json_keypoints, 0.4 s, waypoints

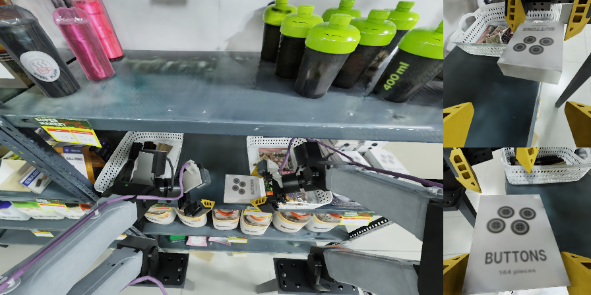R 207 -68 107, 8 87 -48, 100 -9 1, 87. L 199 80 115, 34 -80 -49, -94 -31 -15, 93. Camera -57 27 584, 67 2 -74, 4 -100 0
{"right": {"points": [197.4, -172.7, 164.1, 154.1, -62.9, 106.6, 260.3, -72.5, 107.1]}, "left": {"points": [158.7, 176.6, 174.7, 146.4, 63.1, 107.2, 252.2, 97.7, 123.6]}}

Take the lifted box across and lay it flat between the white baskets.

{"right": {"points": [197.2, -172.7, 164.0, 173.8, -64.8, 106.6, 239.7, -70.7, 106.7]}, "left": {"points": [181.5, 141.7, 175.7, 146.6, 32.6, 109.2, 257.3, 52.4, 113.6]}}
